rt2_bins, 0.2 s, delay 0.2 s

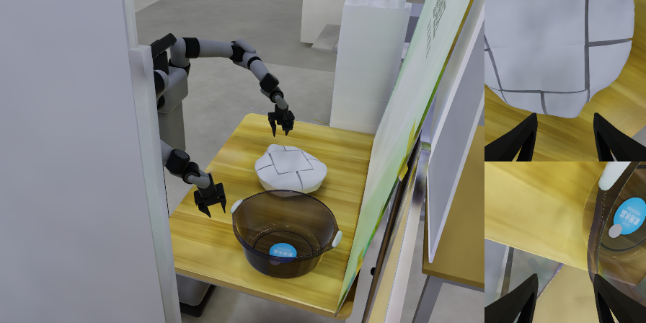R 394 -417 220, 24 12 -96, 84 48 27, 49. L 459 138 236, 0 -1 -100, -85 -52 0, 50. Camera 889 -1511 1250, -28 77 -56, 94 34 0

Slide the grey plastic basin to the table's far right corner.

0 128 129 128 128 128 128 113 126 128 127 128 128 128 113
